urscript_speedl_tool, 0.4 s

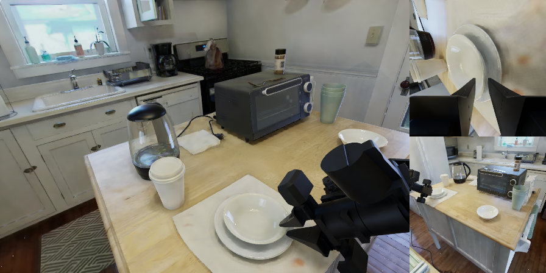R 133 358 278, -57 70 44, 53 72 -45, 18. Camera 409, -4 46 89, 100 9 0

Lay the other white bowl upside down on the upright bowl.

speedl(in_tool([0.082, -0.028, -0.116, 0.01, 0.11, 0.11]), a=5)
rq_move(158)
